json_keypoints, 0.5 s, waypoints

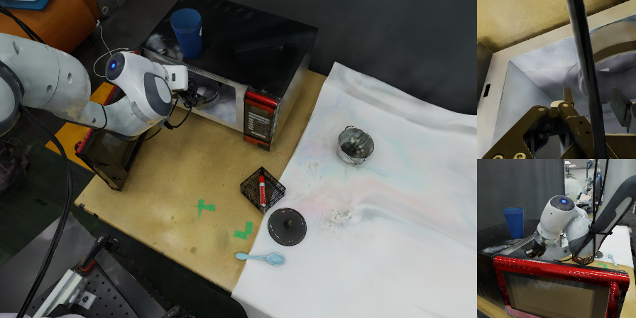R 708 270 164, 60 -9 -80, 18 98 3, 45. Camera 288 -253 966, 36 30 -89, 64 -77 0
{"arm": {"points": [636.6, 279.9, 259.7, 702.6, 237.7, 163.2, 714.4, 301.4, 165.2]}}

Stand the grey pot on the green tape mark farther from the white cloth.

{"arm": {"points": [642.2, 281.8, 248.5, 707.0, 236.4, 152.7, 718.9, 299.3, 152.4]}}
